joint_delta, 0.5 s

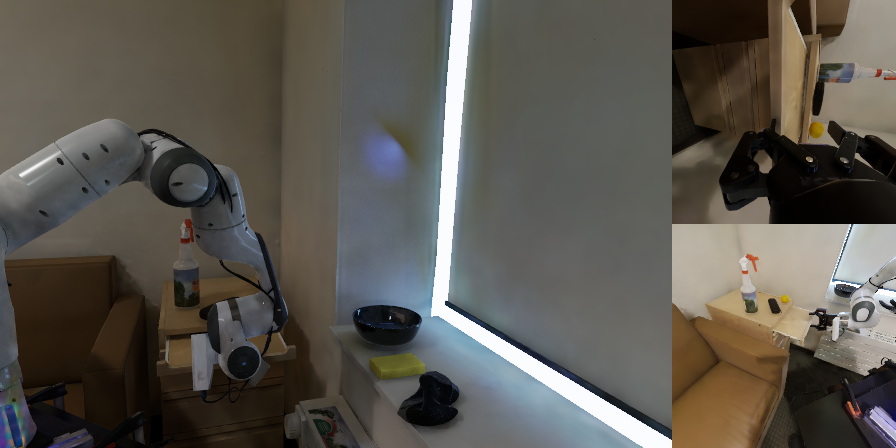R joints -34 56 15 -114 104 124 -83, 607 9 -5, 66 68 -32, 23 22 95, 89. Camera -345 -807 554, 88 45 -16, 46 -89 3

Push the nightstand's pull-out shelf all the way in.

R507623542620521413464501
